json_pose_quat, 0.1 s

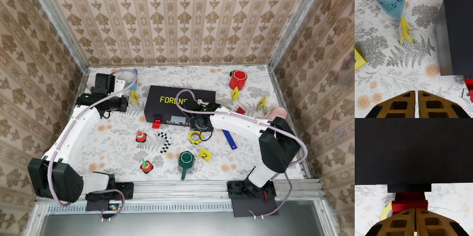R 272 -101 92, 38 -8 -92, -14 -99 3, 0. L 332 245 202, 58 -11 -81, -18 -98 0, 0. Camera -159 8 901, 51 0 -86, -1 -100 -1
{"right": {"position": [0.272, -0.101, 0.092], "rotation": [0.027, 0.977, -0.068, 0.198], "gripper": 0.000}, "left": {"position": [0.332, 0.245, 0.202], "rotation": [0.029, 0.947, -0.086, 0.307], "gripper": 0.000}}

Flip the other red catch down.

{"right": {"position": [0.259, -0.097, 0.087], "rotation": [0.010, 0.976, -0.073, 0.207]}}
